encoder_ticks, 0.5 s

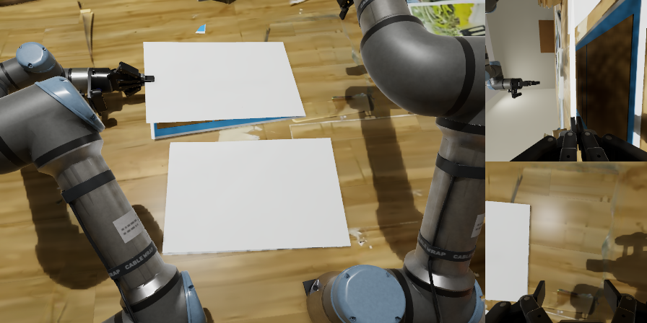R joints -102 -132 -50 -90 97 -15, 728 -505 201, -1 12 -99, 5 -99 -12, 80. L joints -70 -149 -58 -136 25 254, 726 119 72, -6 -99 -13, 0 13 -99, 4. Camera 0 -7 852, 45 -11 -89, -21 -98 1
888,551,1476,1019,3152,1878,80,1255,350,1392,503,2333,4934,4

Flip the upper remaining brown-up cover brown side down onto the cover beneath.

888,551,1476,1019,3152,1878,80,1254,360,1382,527,2335,4912,25
